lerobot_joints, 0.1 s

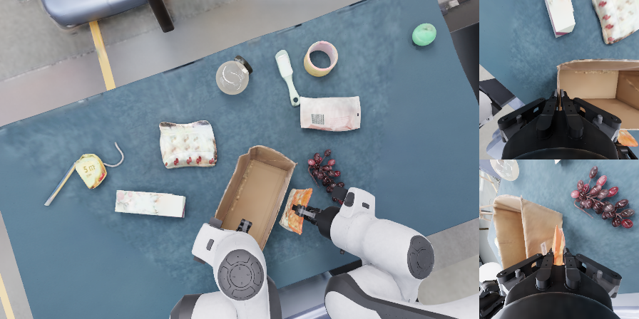R joints -81 21 100 -171 23 192 -16, 370 -84 108, 30 38 -88, -53 -70 -48, 14. L joints 28 -18 -57 -157 -23 143 -103, 347 96 131, -2 3 -100, 76 -64 -3, 5. Camera 483 48 952, 7 -3 -100, -30 -95 0
{"right_j1.pos": -81.3, "right_j2.pos": 21.5, "right_j3.pos": 100.3, "right_j4.pos": -170.9, "right_j5.pos": 23.2, "right_j6.pos": 191.9, "right_j7.pos": -16.3, "right_grip.pos": 17, "left_j1.pos": 28.1, "left_j2.pos": -17.5, "left_j3.pos": -56.9, "left_j4.pos": -157.2, "left_j5.pos": -22.7, "left_j6.pos": 143.4, "left_j7.pos": -103.3, "left_grip.pos": 6}

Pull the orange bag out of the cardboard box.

{"right_j1.pos": -81.0, "right_j2.pos": 20.7, "right_j3.pos": 100.1, "right_j4.pos": -170.9, "right_j5.pos": 23.2, "right_j6.pos": 192.1, "right_j7.pos": -16.4, "right_grip.pos": 17, "left_j1.pos": 28.0, "left_j2.pos": -17.5, "left_j3.pos": -56.8, "left_j4.pos": -157.3, "left_j5.pos": -23.0, "left_j6.pos": 143.4, "left_j7.pos": -103.0, "left_grip.pos": 0}
